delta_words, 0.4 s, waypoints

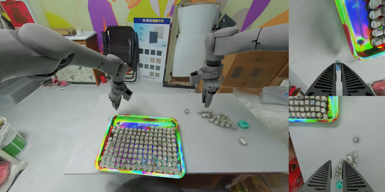R 351 451 496, 18 98 -1, 9 0 100, 33. L -198 576 596, -21 97 15, -43 4 -90, 16. Base. Camera 654, 0 63 78, 100 0 0

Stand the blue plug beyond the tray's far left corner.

R right 0 tipaway 0 open 1 L left 13 down 30 tipnear 2 cw 5 tipleft 1 close 5 B500500500
